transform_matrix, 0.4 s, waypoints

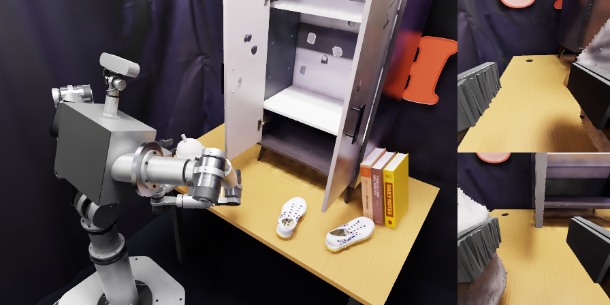R 502 -110 177, 99 4 -10, 4 -100 0, 70. L 498 110 171, 99 -2 -11, -2 -100 -1, 71. Base. Camera -328 -948 1033, 62 55 -56, 66 -75 0
right matrix: 0.101 0.040 0.994 0.502 0.002 -0.999 0.040 -0.110 0.995 -0.002 -0.101 0.177; gripper: 0.070
left matrix: 0.107 -0.017 0.994 0.498 -0.011 -1.000 -0.016 0.110 0.994 -0.009 -0.107 0.171; gripper: 0.071
base: 0.000 0.000 0.000

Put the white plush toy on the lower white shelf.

right matrix: 0.105 0.048 0.993 0.502 0.011 -0.999 0.047 -0.110 0.994 0.006 -0.105 0.177; gripper: 0.072
left matrix: 0.105 -0.025 0.994 0.498 -0.010 -1.000 -0.024 0.110 0.994 -0.008 -0.105 0.171; gripper: 0.072
base: -0.001 -0.021 0.000
